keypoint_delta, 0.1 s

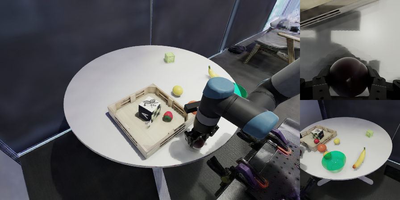R 199 577 349, 0 100 0, 95 0 32, 45. Camera 606, 1 70 71, 100 -1 0

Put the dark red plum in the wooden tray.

R495472502539499512463499487
